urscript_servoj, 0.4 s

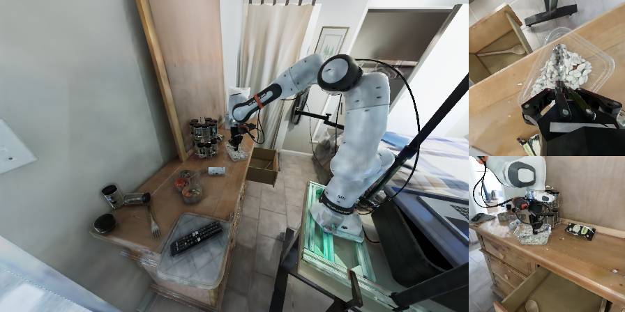R joints -39 24 28 -109 -15 125 9, 590 -141 337, -8 1 -100, 20 98 0, 6. Camera 234 598 801, 38 -75 -54, -88 -47 4
servoj([-0.6848, 0.4188, 0.4930, -1.8959, -0.2544, 2.1751, 0.1589])
rq_move(237)

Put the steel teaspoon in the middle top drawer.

servoj([-0.7055, 0.3240, 0.5227, -1.8352, -0.1892, 2.0305, 0.1181])
rq_move(254)
